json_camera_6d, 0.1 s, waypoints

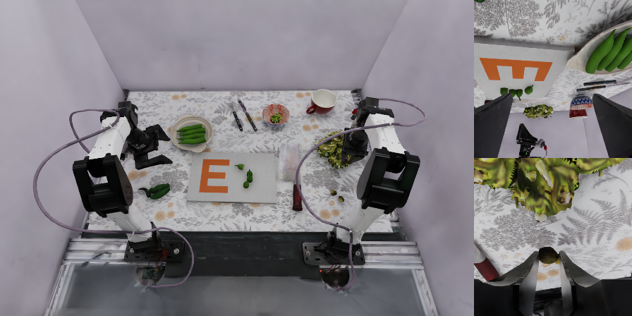R 406 4 967, 7 38 92, 96 23 -17, 22. L -259 -26 965, 28 39 88, -22 -86 46, 92. Camera 934, -2 -53 -85
{"right": {"position": [0.406, 0.004, 0.967], "rotation": [0.274, -0.898, 0.344, 0.959, 0.229, -0.168], "gripper": 0.022}, "left": {"position": [-0.259, -0.026, 0.965], "rotation": [-0.934, 0.321, 0.156, -0.220, -0.862, 0.456], "gripper": 0.092}}

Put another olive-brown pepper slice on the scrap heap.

{"right": {"position": [0.389, -0.030, 0.989], "rotation": [0.224, -0.911, 0.345, 0.973, 0.187, -0.138], "gripper": 0.016}, "left": {"position": [-0.259, -0.027, 0.965], "rotation": [-0.936, 0.317, 0.151, -0.217, -0.860, 0.462], "gripper": 0.093}}
